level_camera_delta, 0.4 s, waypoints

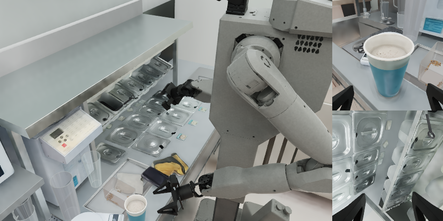R -5 778 1269, -56 60 57, -67 -74 12, 58. L -33 938 717, -95 24 -20, -21 0 98, 89. Camera 1061, 0 56 83, 100 0 0

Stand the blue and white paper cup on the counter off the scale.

done
